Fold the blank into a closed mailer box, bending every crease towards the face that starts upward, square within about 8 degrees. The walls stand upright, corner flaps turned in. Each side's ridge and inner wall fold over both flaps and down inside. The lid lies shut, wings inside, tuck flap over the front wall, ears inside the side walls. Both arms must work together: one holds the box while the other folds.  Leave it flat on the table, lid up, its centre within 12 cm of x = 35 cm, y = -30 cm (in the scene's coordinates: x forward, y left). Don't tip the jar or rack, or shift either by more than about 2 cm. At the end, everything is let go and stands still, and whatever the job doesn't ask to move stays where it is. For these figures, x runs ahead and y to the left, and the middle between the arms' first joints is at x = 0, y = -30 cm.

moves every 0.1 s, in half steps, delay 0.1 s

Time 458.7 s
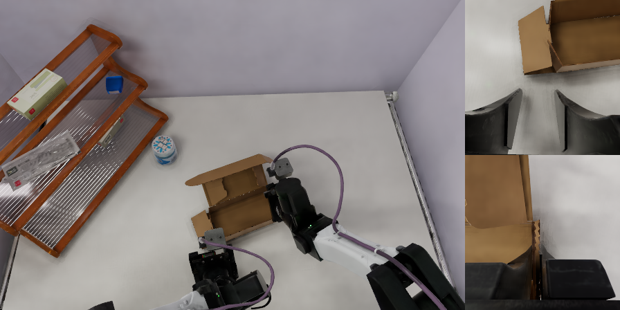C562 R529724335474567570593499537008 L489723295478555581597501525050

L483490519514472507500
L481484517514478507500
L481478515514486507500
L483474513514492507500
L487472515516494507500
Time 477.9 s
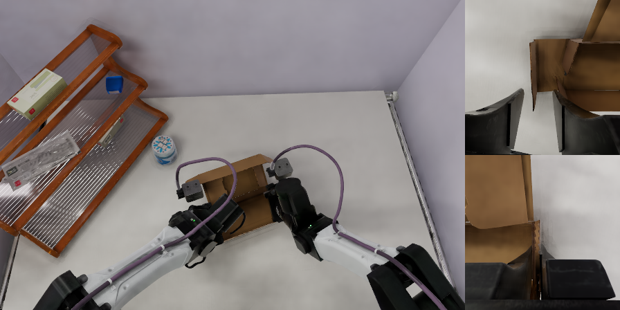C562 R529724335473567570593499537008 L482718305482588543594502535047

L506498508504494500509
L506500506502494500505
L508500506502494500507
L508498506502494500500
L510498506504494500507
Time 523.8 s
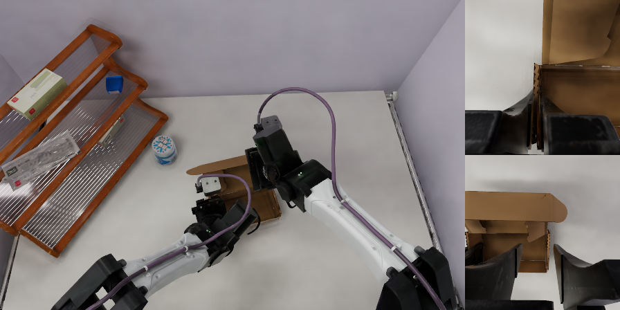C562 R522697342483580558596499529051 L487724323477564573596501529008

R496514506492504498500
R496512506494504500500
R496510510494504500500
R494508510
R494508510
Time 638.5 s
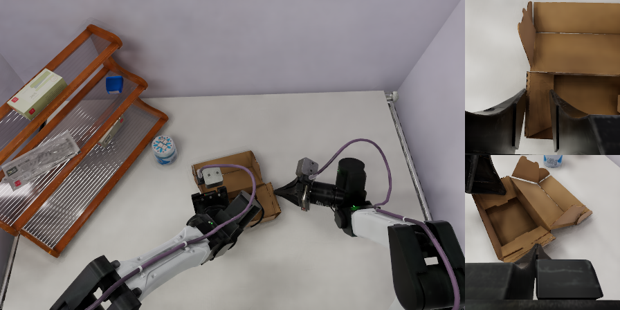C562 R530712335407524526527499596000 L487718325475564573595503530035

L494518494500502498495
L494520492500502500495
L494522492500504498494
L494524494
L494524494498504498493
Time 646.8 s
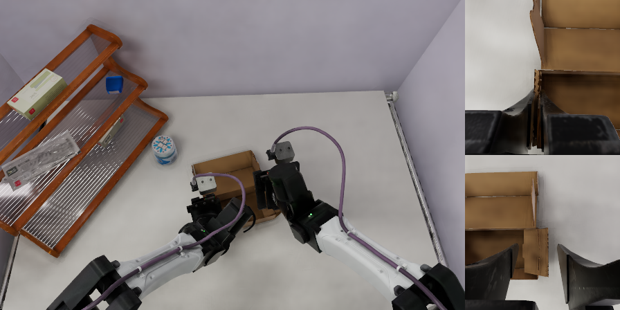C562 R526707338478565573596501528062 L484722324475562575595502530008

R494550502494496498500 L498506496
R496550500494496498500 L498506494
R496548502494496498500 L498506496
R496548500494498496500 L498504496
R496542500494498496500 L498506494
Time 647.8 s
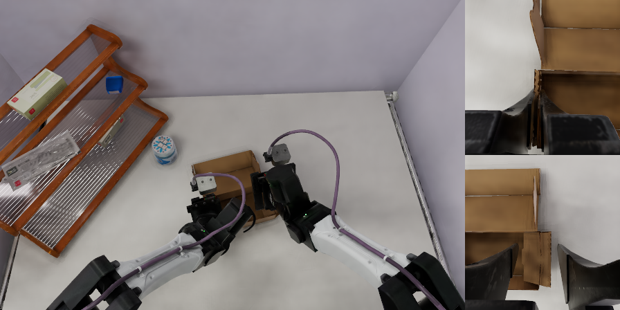C562 R525712339477565572596502529062 L484722324475562575595502530008

R502530496494498496500 L500506494
R500520496 L498506496
R498506498 L498506496
L498504496
R498496502 L498506494
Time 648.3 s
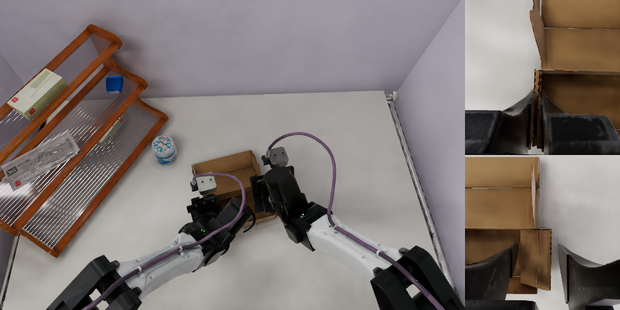C562 R525717338478568570596500530062 L484722324475562575595502530008

L500506494
L498504496
L498504496
L498504496
L498506494
L498506494
L498504496
L498504496
R496498500500500502494 L498506494
R494496500500500502494 L498506494
R492498500500500502488 L498504496
R490496500500500500492 L498506496
R490496498500500500492 L498504496
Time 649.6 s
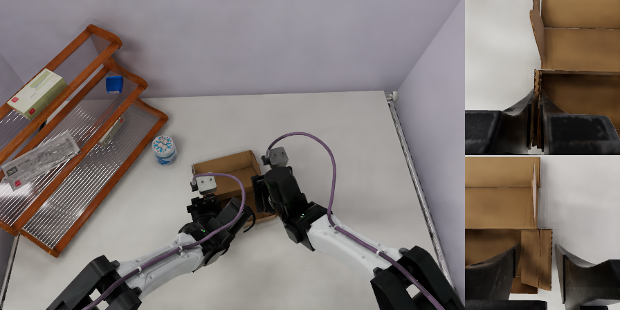C562 R525717338478568570595500530052 L484722324475562574595502530008

R488496497 L498506496
R488496497500500502495 L498504496
R486496497 L498504496
R486496497500500500495 L498504496
R484496497 L500504496
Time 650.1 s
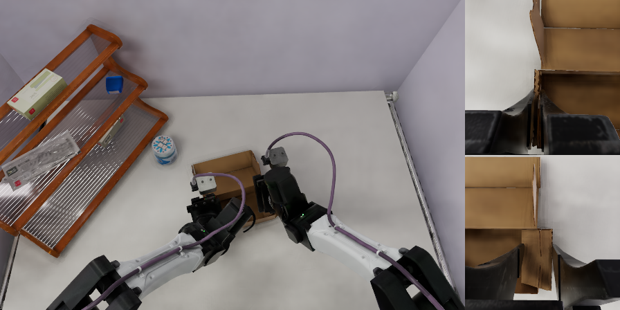C562 R525717338478568570595500530044 L484722324475562574595502530008

R484496497500502500494 L498504496
R484496497 L498504496
R486494499500502500494 L498506496
R486494501 L498504496
R488494501 L498504496
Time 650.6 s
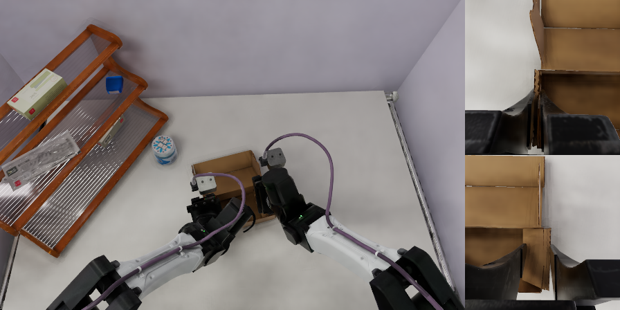C562 R523717337477568570595500531036 L484722324475562574595502530008

R490494502 L498504496
R490494502 L498504496
R490494504 L498504496
R490494504 L498504496
R492496502 L498504496
R496498500 L500504496
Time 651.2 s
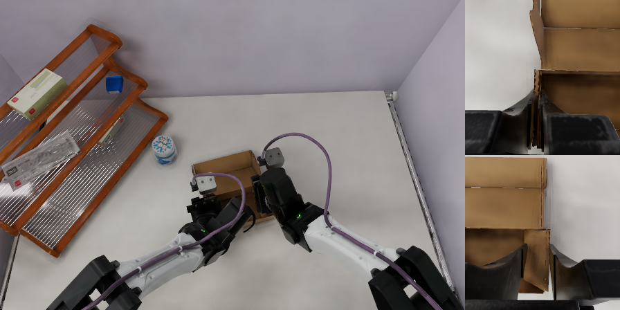C562 R522716338477567570595500531035 L484722324476562574595502530008

L500504498
hold
hold
L500504498
L500504498
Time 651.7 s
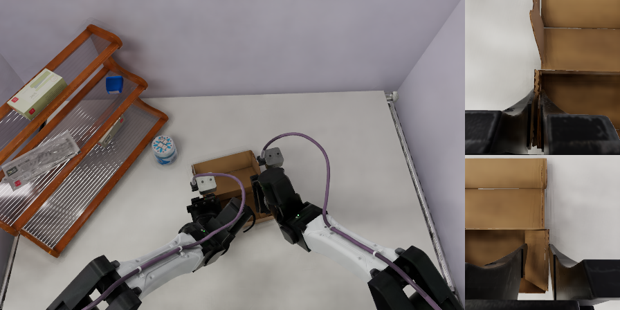C562 R522716337478568570596500530035 L484722324476562574595502530008

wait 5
R500502502
R502508502
R502512502
R502514502
R502512504502500502494
R504512506504500502494
R506514504504500502493
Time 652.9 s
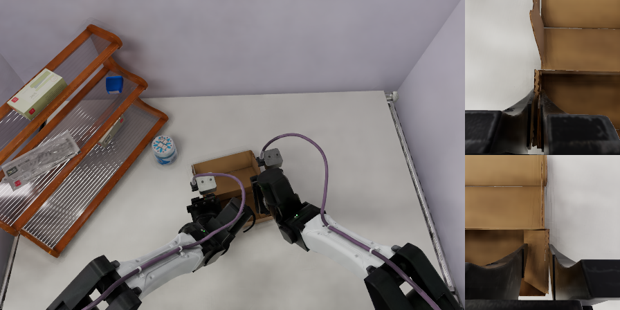C562 R522718337479569569596500530034 L484722324476562574595502530008

R506516504
R508518502502500502493
R508520502502498502495
R510520500500498502492
R510522498500496504494
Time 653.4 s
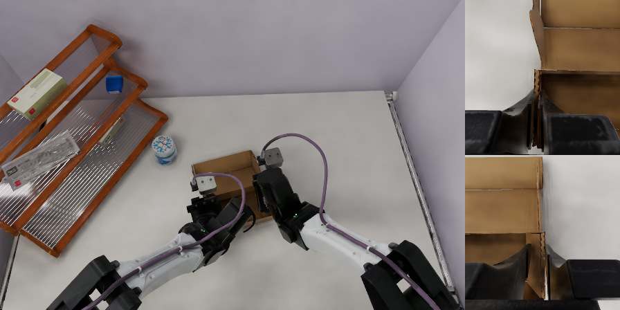C562 R523719339480567571596499528023 L484722324475562574595502530008

R512522497500496504492
R510522494498496502495
R512520493498496502493
R512520493498496502495
R512520493498496502493
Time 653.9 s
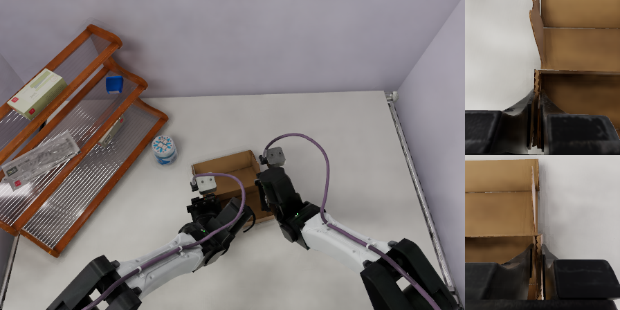C562 R524719340480567572596499527012 L484722324475562574595502530008

R510520490498494502500
R508520490498494502500
R507520488496496502500
R507520488496496502500
R507520488496496502500
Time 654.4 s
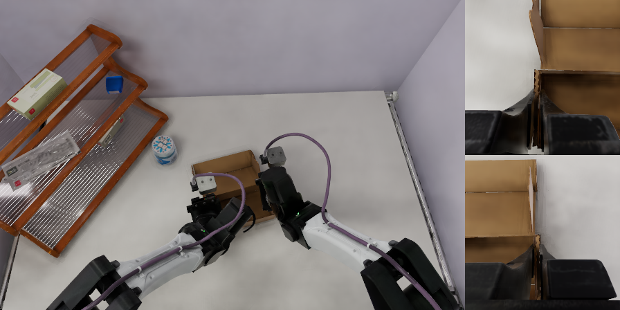C562 R524719341480566572596498528008 L484722324476562574595502530008

R507520486496496502500
R503520486494496502500
R503520484494496502500
R503520484492496500500
R505520484492498500500
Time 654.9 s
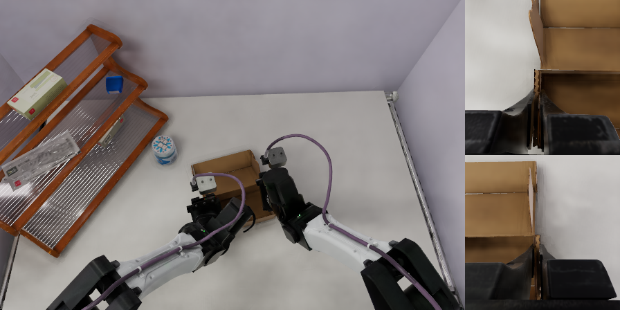C562 R524719341479565573596499528008 L484722324476562574595502530008

R505520484492498500500
R507520486492498500500
R507520486492498500500
R505516486492498500500 L500502500498498500500
R503514488492496498500 L500500500496498502500
R502512490492496498500
R502510492492496498500
R502508492494496498500
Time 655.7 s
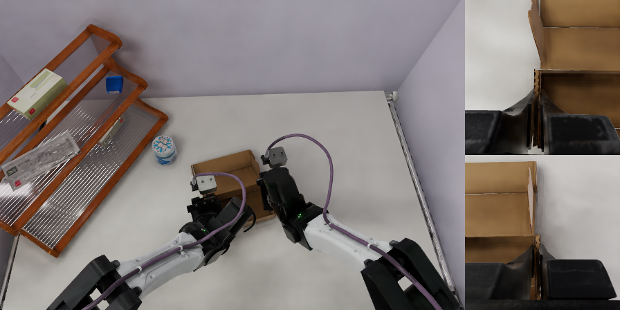C562 R524719341478565573596500529008 L484722324475563574595502530008

R502506494494494498500
R502506494494496498500
R502506494494496498500
R502506494494496496500
R502506494494496496500
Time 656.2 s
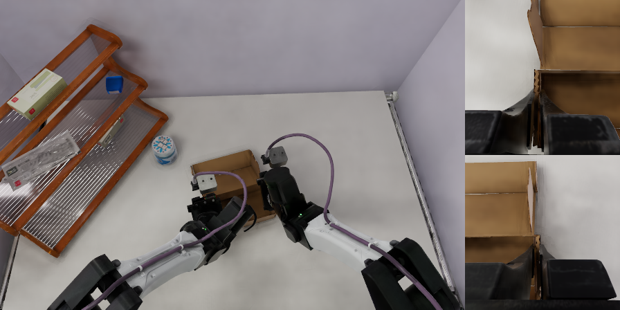C562 R524719341478565573596500529008 L484722324475563573595503530008

R502506494494496496500
R502506494494496496500 L500500502502498500509
R502506494494496498500 L500500502502498500509
R502506494494498498500 L500498502502498500507
R502506494494498498500 L501478516512496497500
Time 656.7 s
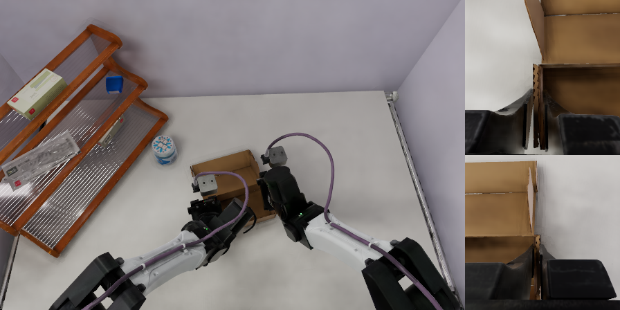C562 R524719341477565572595501530008 L483726322474567570595506529016

R502506494 L503476516512496497500
R502506494 L503476516512496497500
R502506496498500498508 L503476516512498497510
R502506496498502498508 L503476516512496497510
R502504496498502498507 L503476516512498495508
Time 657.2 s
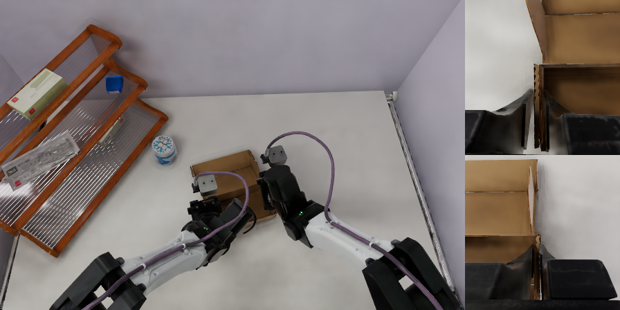C562 R524720340476567570595501532012 L483726321473567570595507529021

R500494506 L509476518512498493500
R495482512510502502500 L511478519512498493500
R493480514510502504500 L511478519512498493500
R493480514510502504512 L511478519512498493500
R495482514510502504512 L511478519512498493500
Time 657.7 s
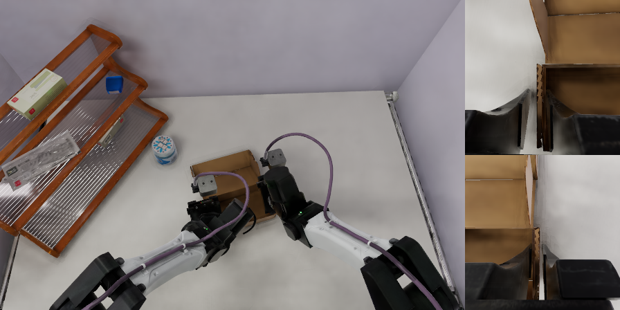C562 R525722339477570567595500532017 L482726321473567569595508530025

R495484512508502502508 L511478519512498493500
R498488508506502502500 L511478519512498493500
R498492504 L511478519512498493500
R498494500 L511478519512498493500
R498496498 L511478519512498493500
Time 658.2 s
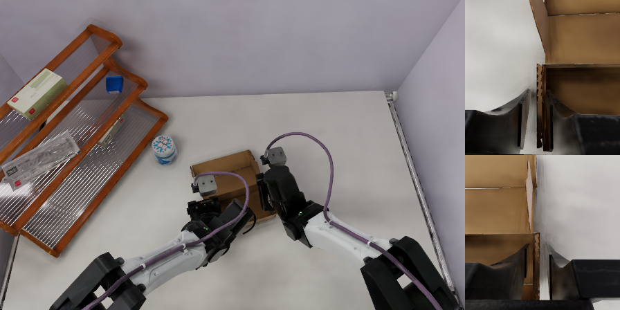C562 R525721340477568570595500531027 L482726321473567569595508530025

R500496498 L511478519512498493500
L511478519512498493500
L511478519512498493500
L511478519512498493500
L511478519512498493500
L511478519512498493500
L511478519512498493500
L511478519512498493500
R502504498 L511478519512498493500
R502504498 L511478519512498493500
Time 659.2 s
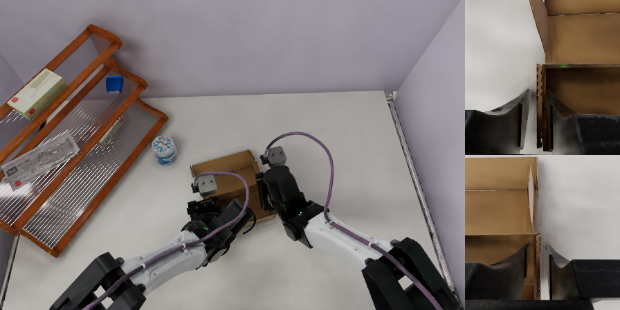C562 R524720340477567570595500531027 L482726321473567569595508530025

R502504498 L511478519512498493500
R500504498 L511478519512498493500
R500504498 L511478519512498493500
R502504498 L511478519512498493500
R502504498 L511478519512498493500
R500504498 L511478519512498493500
R502504498 L511478519512498493500
R500504498 L511478519512498493500
R500504498 L511478519512498493500
L511478519512498493500
L511478519512498493500
R500506498 L511474519512498493507
R498510498500500498500 L513472519512498493507
R498514498498500496500 L513468519512498491514
R498518498 L517466521512498491510
R498522498498500492500 L517462523515498489511
R496526496498500492500 L523460523515500487506
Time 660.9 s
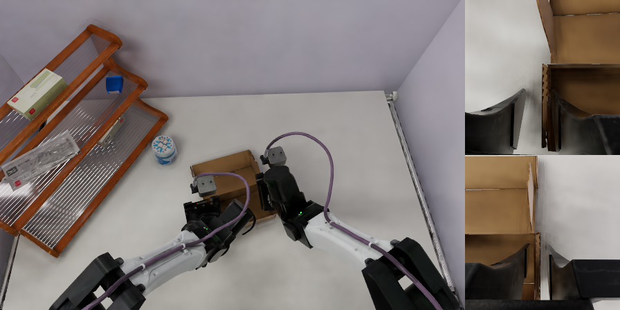C562 R524720340477567570595500531027 L481725321470566569595511530039

R498528496498500492500 L523462525515500487500
R498530498498500492500 L525462525515500485500
R502528500498500492500 L525462525515500485500
R502528500500500492500 L525462525515500485500
R500526500500500494500 L527462525515500485500
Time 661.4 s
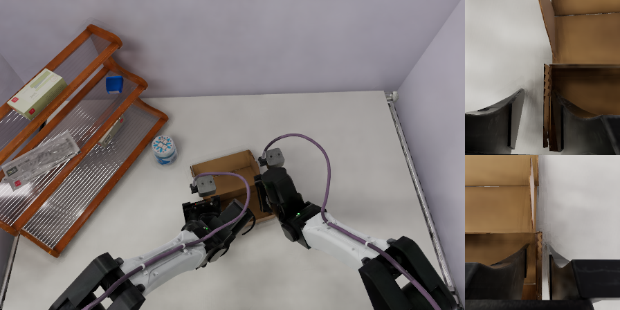C562 R524721340478568570595498531027 L480725320470566569595512530043

R500526500500500494500 L527462525515500485500
R500528500500500494500 L527462525515500485500
R500528500502500494500 L527462525515500485500
R498526500502500494500 L525462525515500485500
R498524500 L521464525515500487500
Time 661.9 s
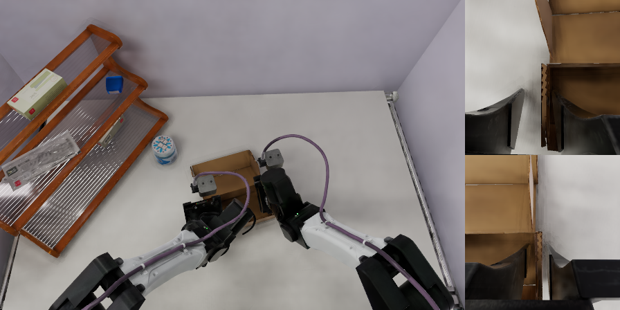C562 R524723340479568570595498531027 L482725320472567568595510530044

R500522498 L513464523514498491500
R502522498 L507466520514496495500
R502522498 L501472514510496498500
R502520498 L496484508508496502500
R502514498 L490496504504496504500
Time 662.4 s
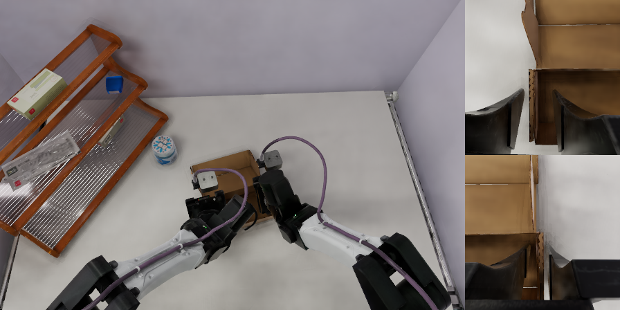C562 R524724340480568570595496530027 L485721323477566572596501529044

L488502499502498506500
R502504500 L488504499
L492504498
R502504498 L494506498
R502504498 L494506496
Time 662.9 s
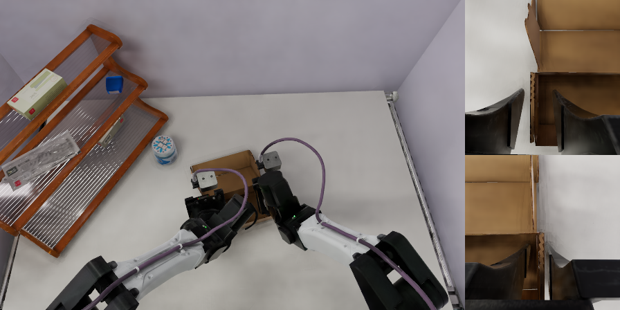C562 R524725340480568571595495531027 L485720324475564573595502531044

R502504498 L496506496
R502504498 L496506496
R502504498 L496506496
R502504498 L496506496
R502504498 L496506496
R502504498 L498506496
R502504498 L498506496
R502504498 L498504496
R502504498 L498504498
L498504498
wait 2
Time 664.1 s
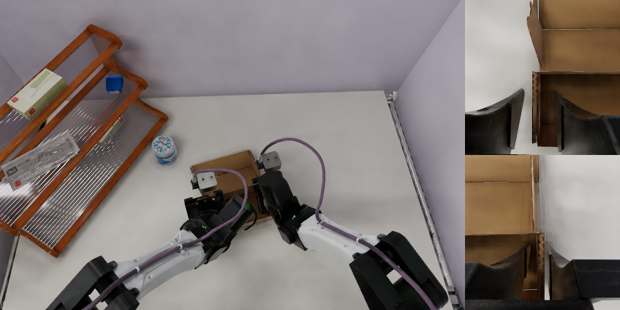C562 R524725340480568571595495531027 L484721324475564573595503530044

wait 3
R500502498 L504496498500498500493
R500500498 L504490496500496498493
L506486496500496498487
L504480498500494498491
L508478500502494498491
L512476505502494496500
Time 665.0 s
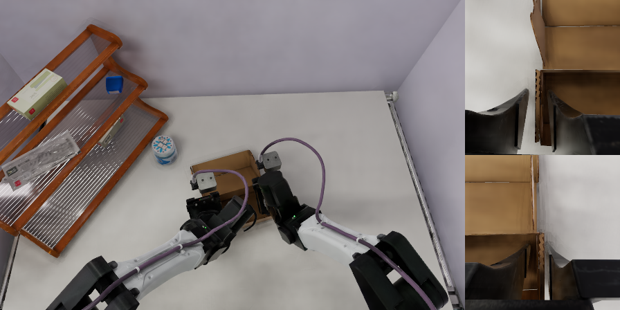C562 R524725340480568571595495531027 L483721322473565571595505531030

L514474509504494496495
L512476511504494496500
L512480511504496496494
L512482509504496496500
L512482509504496496494
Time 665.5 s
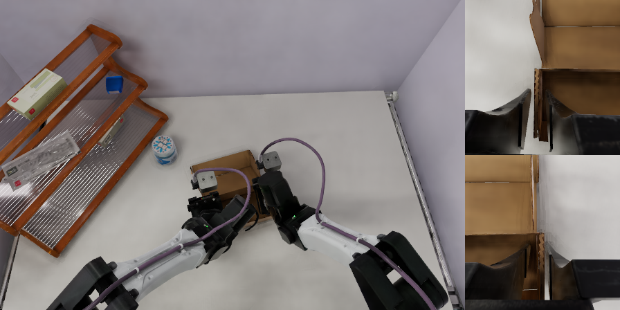C562 R524725340480568571595495531027 L484720322473565571595505531023

L512482509504496496500
L512482511504496496500
L512482511504496496500
L512482511504496496500
L510486508504496498500
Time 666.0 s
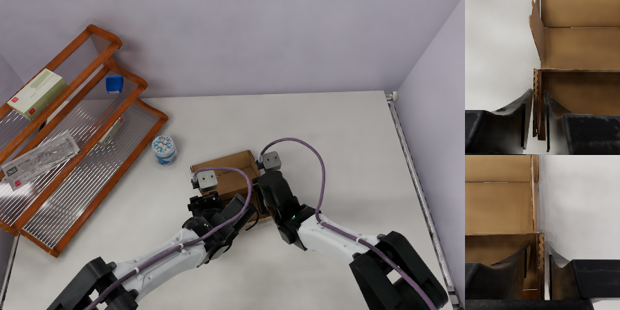C562 R524725340480568571595495531027 L484719323473565571595504532018

L504496502
hold
L498506500
L498506500
L498506500
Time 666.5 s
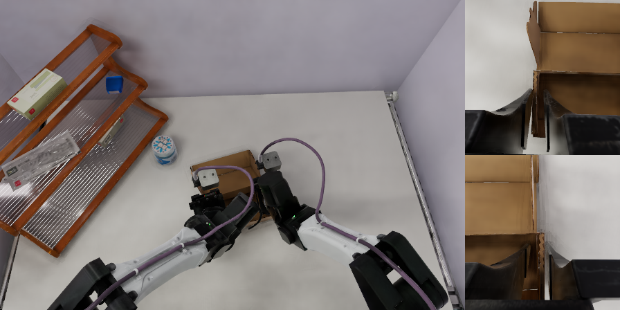C562 R524725340480568571595495531027 L486717324473564572594502533018

L498506500
L498508500
L500508500
L500506500
hold
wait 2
